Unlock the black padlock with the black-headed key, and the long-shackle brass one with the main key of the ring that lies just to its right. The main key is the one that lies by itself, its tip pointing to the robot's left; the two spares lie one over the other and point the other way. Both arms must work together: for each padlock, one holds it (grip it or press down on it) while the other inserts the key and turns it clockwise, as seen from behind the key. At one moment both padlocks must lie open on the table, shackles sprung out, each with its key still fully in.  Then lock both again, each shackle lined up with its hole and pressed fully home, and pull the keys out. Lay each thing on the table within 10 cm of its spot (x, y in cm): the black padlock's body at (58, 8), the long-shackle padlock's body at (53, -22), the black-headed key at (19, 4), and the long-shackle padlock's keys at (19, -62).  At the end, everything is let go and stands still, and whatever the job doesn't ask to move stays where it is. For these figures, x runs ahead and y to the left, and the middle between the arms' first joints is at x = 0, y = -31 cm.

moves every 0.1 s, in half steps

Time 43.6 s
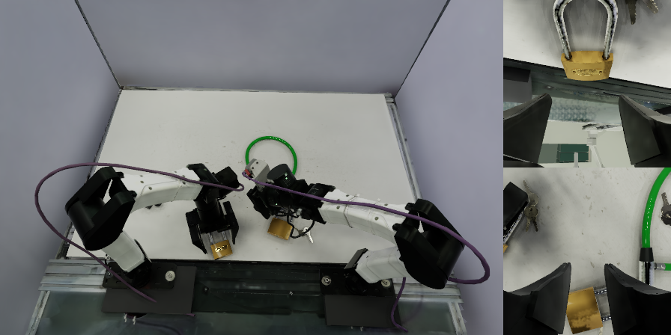C558 R502709350441568543559500580038 L473719319507596474594501533081

L498496499
hold
hold
hold
hold
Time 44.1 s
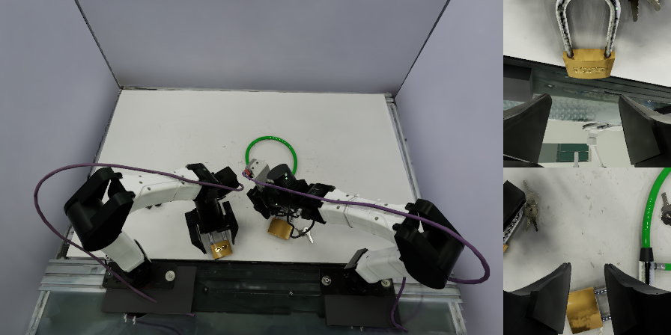C558 R502709350441568543559500580038 L473719318507596474594501533081

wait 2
L503518504
L504534504
L506544505
L503544504
L497548501498500504495
L497544501498500504495
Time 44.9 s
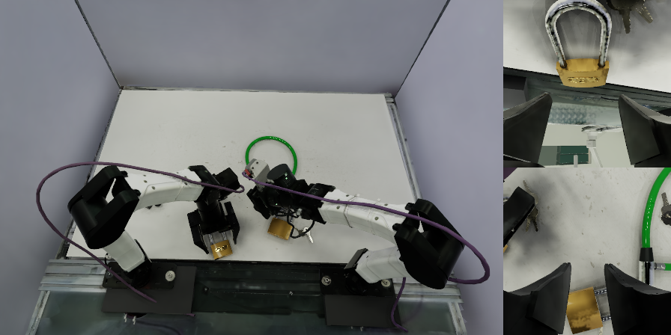C558 R502709350441568543559500580038 L474722319509597476595499533079

L496544498
L496544498
L495542497
L495536497
L495536497
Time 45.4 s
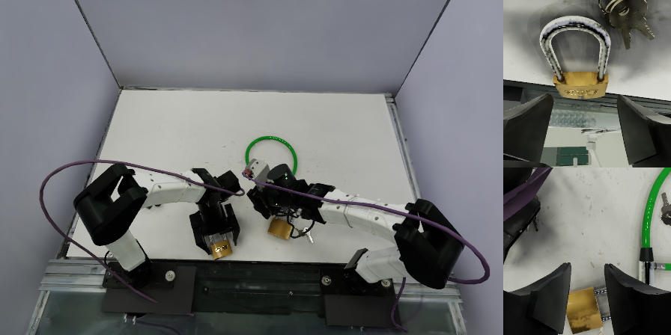C558 R502709350441568543559500580038 L475726320509597476595499533078

L493536496
L493534496
L492530494
L493524496
L491522496
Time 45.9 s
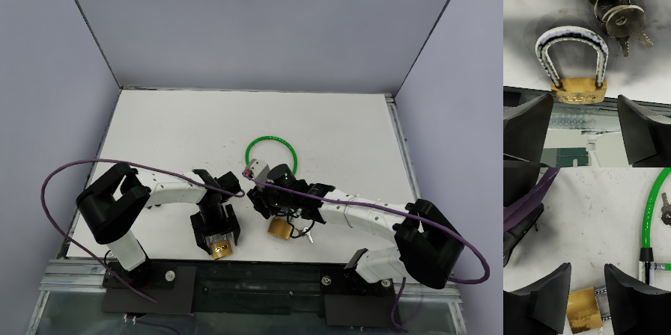C558 R502709350441568543559500580038 L475727320509597476595499533078

L490522493
L490522493
L492520494
L496512498
L500504500
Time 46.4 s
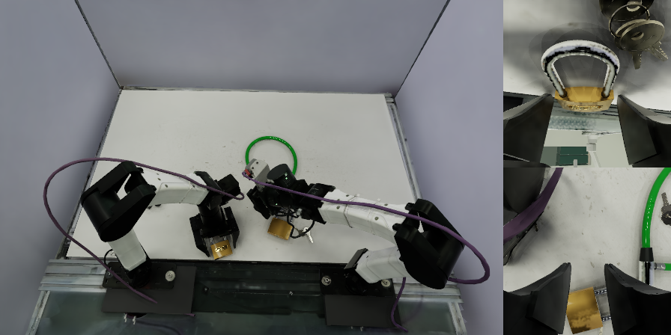C558 R502709350441568543559500580038 L474730319507596474594501533078

hold
hold
hold
L498500499500500500460
L498500499500500500460
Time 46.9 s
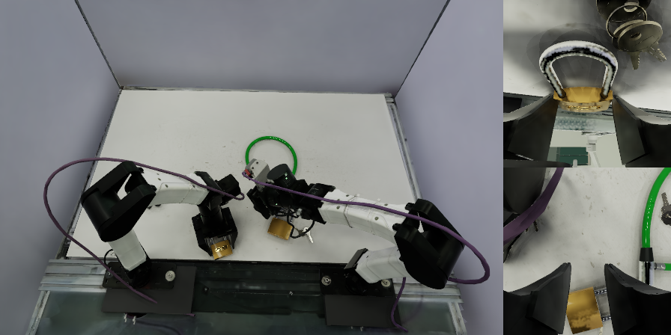C558 R502709350441568543559500580038 L474730319508596475594501533061

L498500499500500500460
L498500499500500500460
L498500499500500500460
L498500499500500500460
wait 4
L498470499
L498440499
